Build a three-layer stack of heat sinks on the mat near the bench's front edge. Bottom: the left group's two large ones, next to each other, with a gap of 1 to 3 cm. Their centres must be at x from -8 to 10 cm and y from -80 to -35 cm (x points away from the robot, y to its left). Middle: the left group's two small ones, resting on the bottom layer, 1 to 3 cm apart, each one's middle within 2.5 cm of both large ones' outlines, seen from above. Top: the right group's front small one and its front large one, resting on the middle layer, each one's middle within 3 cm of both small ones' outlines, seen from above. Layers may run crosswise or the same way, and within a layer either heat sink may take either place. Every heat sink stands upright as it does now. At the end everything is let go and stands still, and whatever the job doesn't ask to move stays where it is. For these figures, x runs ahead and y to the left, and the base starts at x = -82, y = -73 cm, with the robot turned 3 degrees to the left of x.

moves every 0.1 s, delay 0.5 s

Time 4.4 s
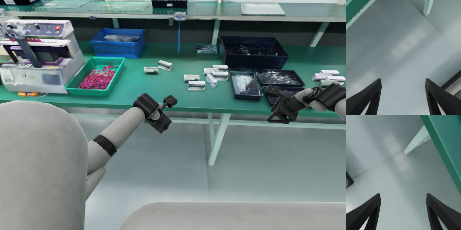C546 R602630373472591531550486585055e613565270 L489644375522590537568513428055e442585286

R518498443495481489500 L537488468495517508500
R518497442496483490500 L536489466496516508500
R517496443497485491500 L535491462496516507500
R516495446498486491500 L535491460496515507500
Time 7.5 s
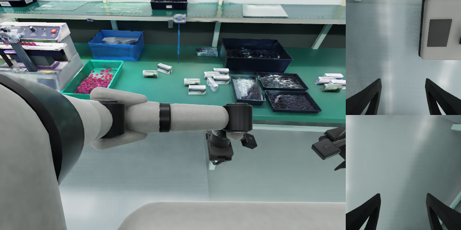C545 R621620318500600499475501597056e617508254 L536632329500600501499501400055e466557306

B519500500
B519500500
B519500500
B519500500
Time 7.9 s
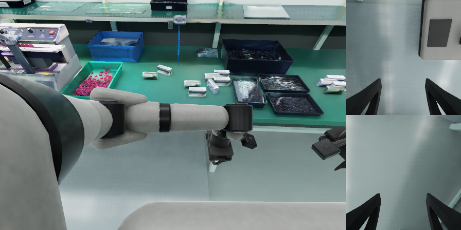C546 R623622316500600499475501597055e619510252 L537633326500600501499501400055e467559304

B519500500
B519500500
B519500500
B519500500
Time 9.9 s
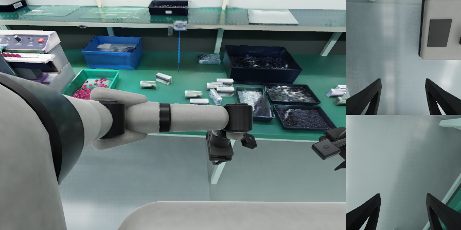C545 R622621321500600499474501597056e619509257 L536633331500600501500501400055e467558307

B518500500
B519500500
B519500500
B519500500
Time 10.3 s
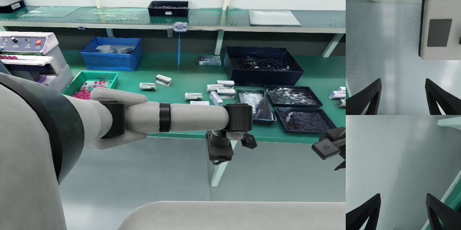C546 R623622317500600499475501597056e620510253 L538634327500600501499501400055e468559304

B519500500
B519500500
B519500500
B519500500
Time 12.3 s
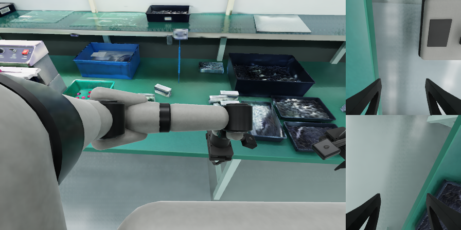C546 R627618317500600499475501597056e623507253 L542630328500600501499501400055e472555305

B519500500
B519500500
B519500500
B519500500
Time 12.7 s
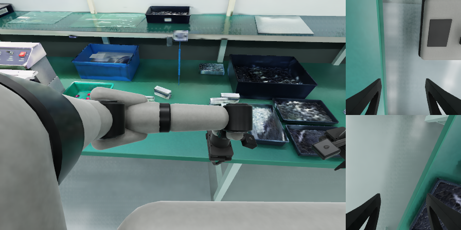C545 R619621318500600499475501597056e615509254 L533633329500600501498501400055e463558307

B519500500
B519500500
B519500500
B519500500
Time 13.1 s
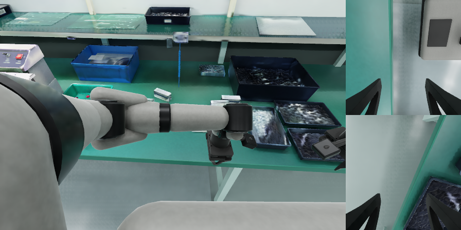C546 R620622318500600499474501597056e617510254 L534634328500600501500501400055e465559304

B519500500
B519500500
B519500500
B519500500
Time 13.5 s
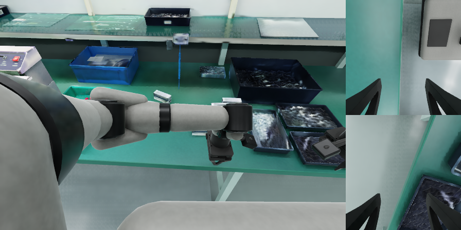C545 R622620319500600499475501597056e619508255 L537631329500600501499501400055e467557306

B519500500
B519500500
B519500500
B519500500
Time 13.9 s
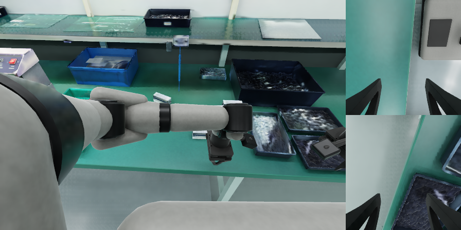C546 R622621318500600499475501597056e618509254 L536633329500600501499501400055e466558306

B519500500
B519500500
B519500500
B518500500
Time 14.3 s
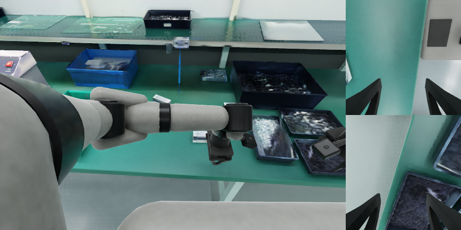C546 R622621315500600499476501597056e617510252 L536633327500600501498501400055e466558305

B518500500
B518500500
B519500500
B519500500
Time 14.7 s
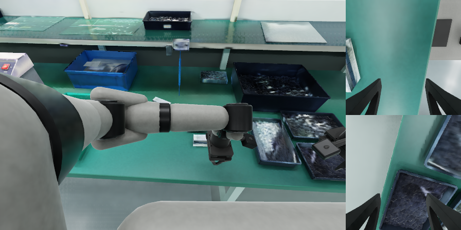C545 R618619320500600499474501596056e615508256 L532631329500600501500501400055e463557305

B519500500
B519500500
B519500500
B519500500
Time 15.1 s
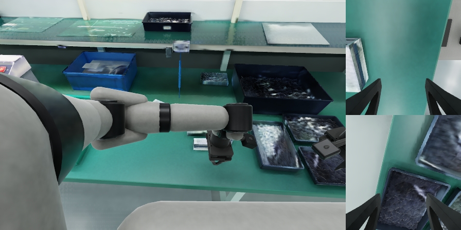C546 R621621319500600499475501597056e618509255 L536632330500600501499501400055e466558307

B519500500
B519500500
B519500500
B519500500
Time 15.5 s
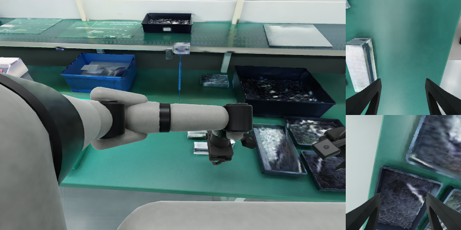C545 R620621319500600499475501597056e616510255 L535633329500600501498501400055e465558307

B519500500
B519500500
B519500500
B519500500
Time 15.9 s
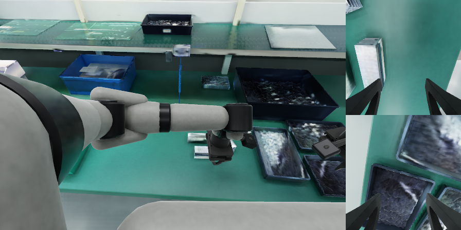C545 R621623320500600499475501597056e617511256 L535634331500600501499501400055e466560308

B519500500
B514500500
B509500500
hold
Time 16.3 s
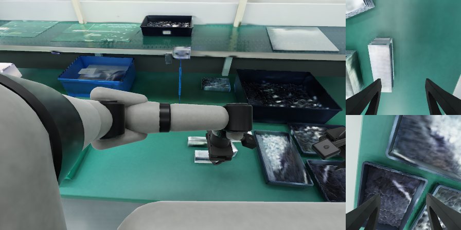C546 R620623317500600499475501597056e616512253 L535635327500600501498501400055e465560305

hold
hold
hold
L495508506499501500500
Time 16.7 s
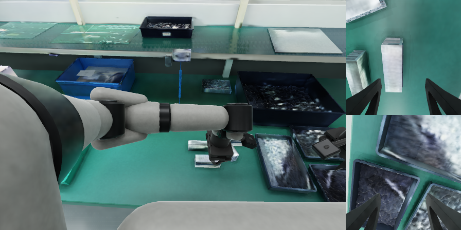C546 R619623317500600499475501597056e615511253 L533634328500600501498501400055e463560305

L490517512
L487524511
L492526506
L499524499
L501520498
L504512499e504501500
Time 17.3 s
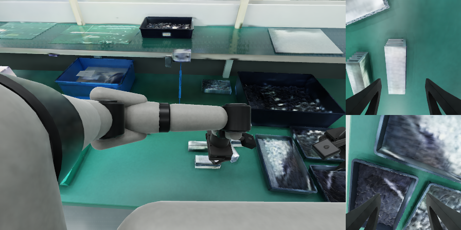C545 R617617316500600499475501597056e614506252 L531631328501600501498501400055e462555303

L503509500e504499501
L502504499500501499469
L503499501500501499469
L502499501500501500482
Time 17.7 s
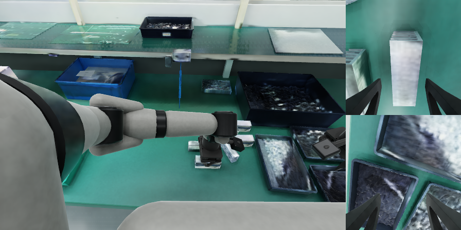C545 R617617316500600499475501597056e614506252 L527641331499600500499500400055e461557302

L502499500500501500492
L501499500500501500492
L501499500500501500492
L501488500
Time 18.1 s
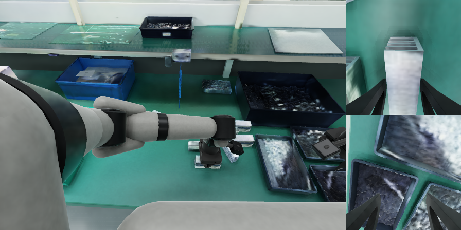C545 R617617316500600499475501597056e614506252 L528644330500600500498500400037e462558302

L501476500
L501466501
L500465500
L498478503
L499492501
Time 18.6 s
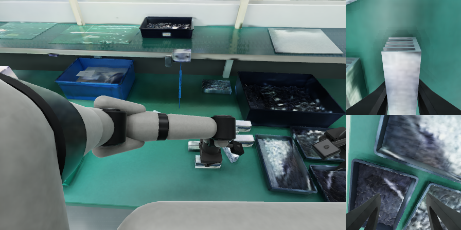C545 R617617316500600499475501597056e614506252 L528644330500600500497500400033e462558302

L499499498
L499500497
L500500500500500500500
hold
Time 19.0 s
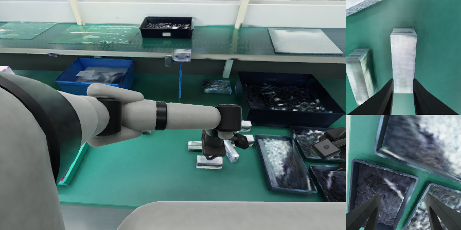C545 R617617316500600499475501597056e614506252 L529633331500600501496501400023e461552304

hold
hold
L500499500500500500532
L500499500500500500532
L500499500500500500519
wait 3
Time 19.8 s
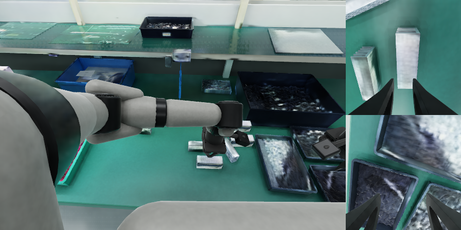C545 R617617316500600499475501597056e614506252 L529631331500600502496502400030e461551304

hold
L503508497
L506518494
L505524495
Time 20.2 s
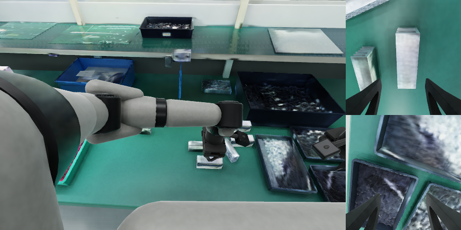C545 R617617316500600499475501597056e614506252 L529631331500600502496502400054e461551304

L503524497
L501519500
L500516500
L501512500
L501509500
L501505500500500500469e503497501
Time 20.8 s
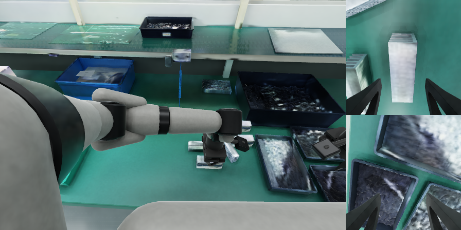C545 R617617316500600499475501597056e614506252 L530638330500600501497501400054e463555303

L501502500500500500469e502495502
L500499500500501500482
L501498501500501500492
L500499500500500500492
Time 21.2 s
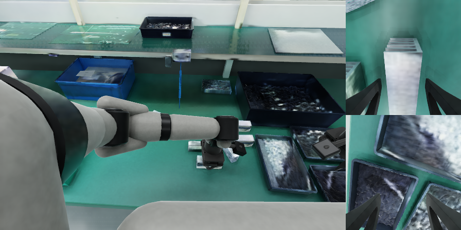C545 R617617316500600499475501597056e614506252 L529644330500600501497501400054e464558302

L500500500500500500492
L500488499
L500477500
L501467501
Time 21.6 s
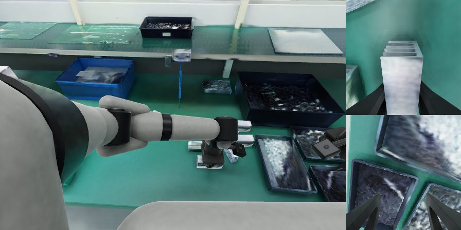C545 R617617316500600499475501597056e614506252 L530646330500600500497500400033e464558303

L499465502
L499477503
L499491503
hold
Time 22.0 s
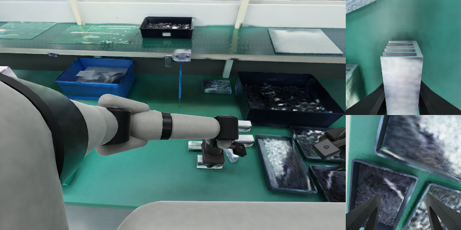C545 R617617316500600499475501597056e614506252 L530644329500600500496500400033e464557303

hold
hold
hold
hold
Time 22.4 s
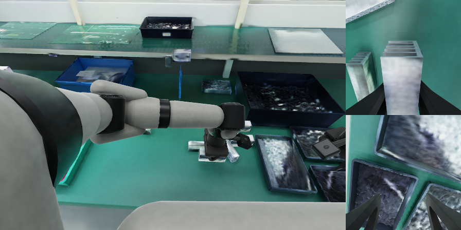C545 R617617316500600499475501597056e614506252 L530633330500600502495502400033e463551305

hold
L501498500
L501498500
hold
hold
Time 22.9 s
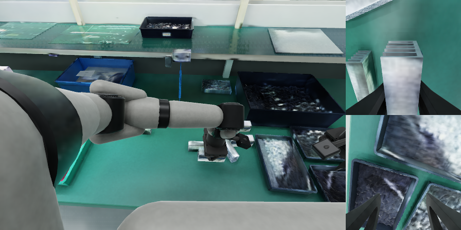C545 R617617316500600499475501597056e614506252 L530633330500600501496501400033e462550304

hold
L492499500500506500490
L484499500500511500490
L472500502501520501490
L467499504502527501490
L465498504503531501490
L467497506503532501490
L469498504502533501490
L470499503501533501490
L469500503501533502490
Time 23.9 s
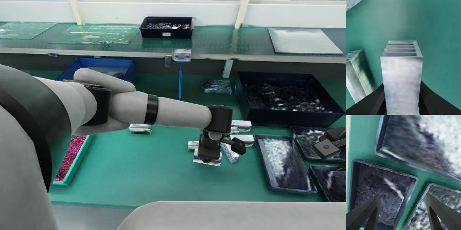C545 R617617316500600499475501597056e614506252 L524634328501600498474499403033e456543304

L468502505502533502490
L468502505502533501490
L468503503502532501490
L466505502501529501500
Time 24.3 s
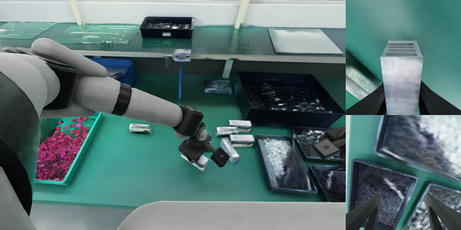C545 R617617316500600499475501597056e614506252 L514634328502600500437501422033e448531301

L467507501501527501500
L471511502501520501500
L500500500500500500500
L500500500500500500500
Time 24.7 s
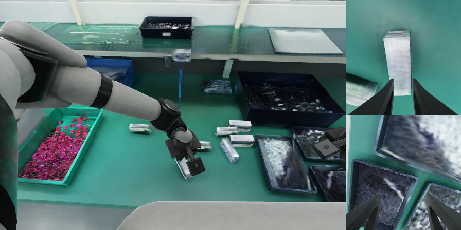C545 R617617316500600499475501597056e614506252 L504634328501600499407501463023e444524298

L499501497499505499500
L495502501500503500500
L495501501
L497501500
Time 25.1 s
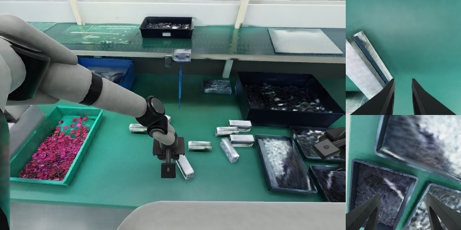C545 R617617316500600499475501597056e614506252 L493637328501600501400501499021e443521297

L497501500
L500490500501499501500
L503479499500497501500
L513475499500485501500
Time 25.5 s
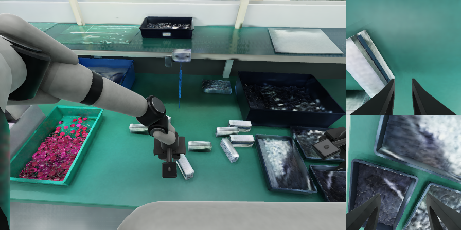C545 R617617316500600499475501597056e614506252 L494637328501600500400501499021e443521297

L520478501501475501500
L524486498501475501534
L523493497500478501534
L515503498499486501521
L512510496499495500500
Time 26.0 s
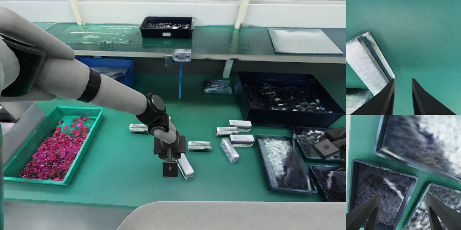C545 R617617316500600499475501597056e614506252 L494633327500600500400500493021e443519296

L505509496
L501503499
hold
L500499502
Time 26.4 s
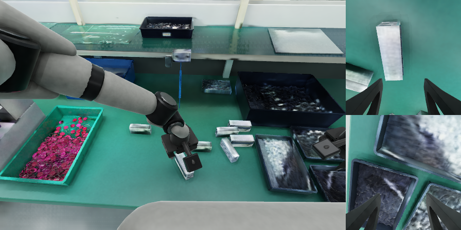C545 R617617316500600499475501597056e614506252 L501628328498600502408499462051e443517296

L499499502
hold
hold
hold
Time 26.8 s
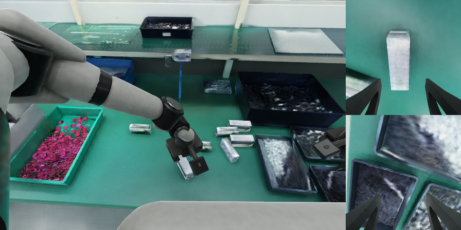C545 R617617316500600499475501597056e614506252 L505631327499600501409500459055e444521297

L501512501
L502525501
L502530498
L502526496
L501518498
L501514499
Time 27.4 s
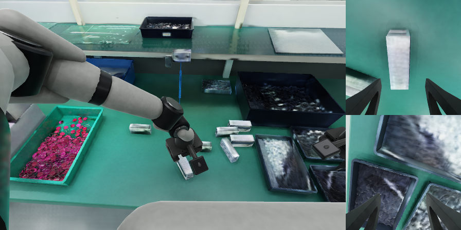C545 R617617316500600499475501597056e614506252 L504632327499600501409499458055e445521298

L501508499500501499465
L500503499500501499465
L500500499500501500479
L500500499500501500487
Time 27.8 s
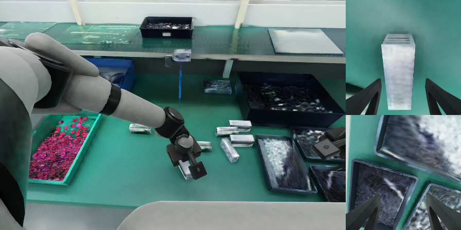C545 R617617316500600499475501597056e614506252 L505641328498600500410499457055e447528300

L499500499501501500487
L499500500501501500488
L499489499
L500477499
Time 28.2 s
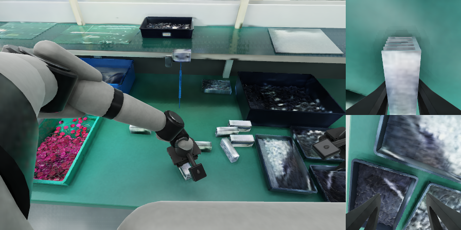C545 R617617316500600499475501597056e614506252 L505644328499600501410499457033e448531300

L500467501
L499464502
L500476503
L502489503
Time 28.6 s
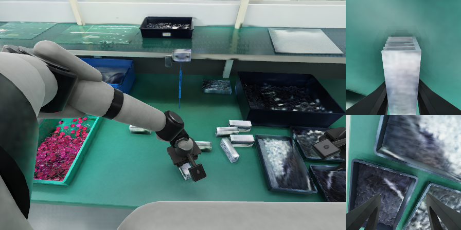C545 R617617316500600499475501597056e614506252 L505644328499600501409500458033e448531300

L502497500
L501498499
L500498499
L501498499
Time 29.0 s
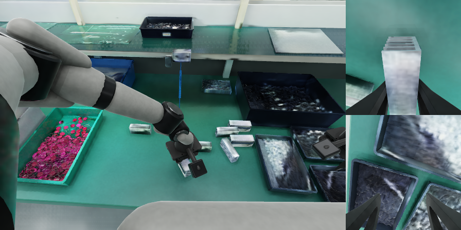C545 R617617316500600499475501597056e614506252 L504634327498600501409499459033e446523298

L501498500
L501498500
L502498500
hold
hold
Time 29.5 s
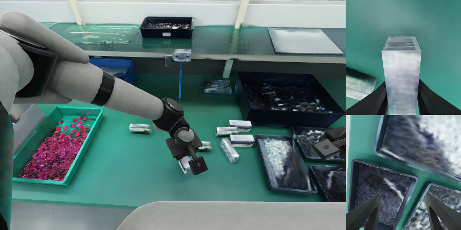C545 R617617316500600499475501597056e614506252 L504632328498600502409499458033e445521298

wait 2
L493499501500505500490
L485500501500510500490
L474502504501518500490
L467503508501524501490
L467506508501524501490
L471508507501522501490
L478515503501515501490
L483520503501509501490
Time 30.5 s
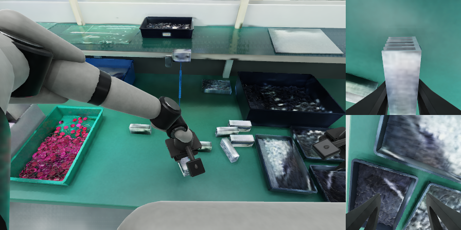C545 R617617316500600499475501597056e614506252 L503632326500600500405500469033e444521297

L493520500500504500490
L497519496
L499515498
L498512500
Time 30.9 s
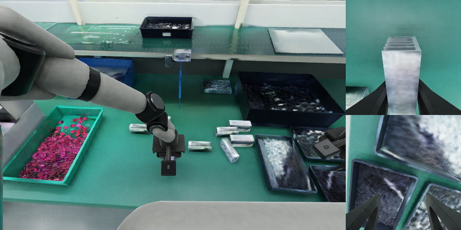C545 R617617316500600499475501597056e614506252 L491635329500600501400500501033e443519296

L498507501
L498503500
L498501501
L497501501
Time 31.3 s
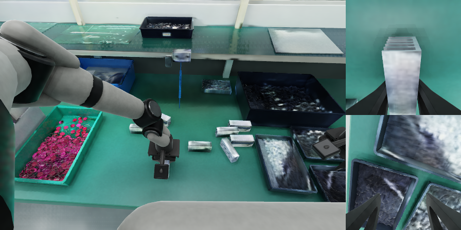C545 R617617316500600499475501597056e614506252 L489641329500600501400500506033e444523297

L497501501
L498501501
L498501501
hold
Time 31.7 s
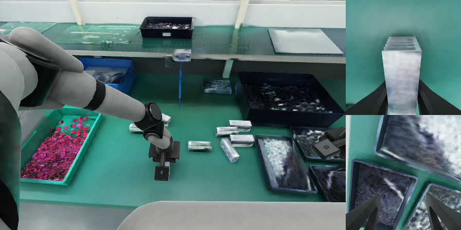C545 R617617316500600499475501597056e614506252 L489644329500600501400500506033e444525298

hold
hold
hold
hold
L500499500500500500514
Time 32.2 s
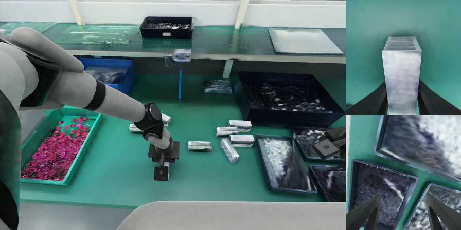C545 R617617316500600499475501597056e614506252 L488644329499600501400499506033e444525298

L500499500500500500512
L500499500500500500509
hold
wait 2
L500487500
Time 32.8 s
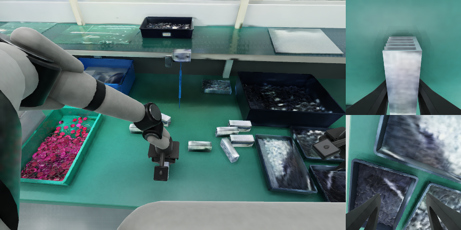C545 R617617316500600499475501597056e614506252 L488644329499600501400499506039e445525298

L500474500
L499467508500498500500
L496468516500495500500
L496476531500487500512
L493482545501481501512
L492489548500476501507
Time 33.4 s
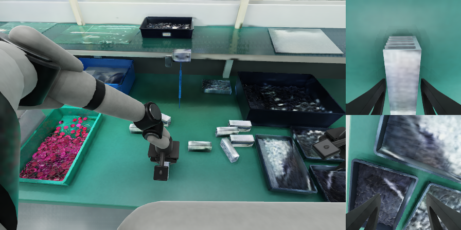C545 R617617316500600499475501597056e614506252 L488642329500600502400499507043e444524298

L497495541499475499500
L498499539499474499500
L497498539499473499500
L497498540499472499500
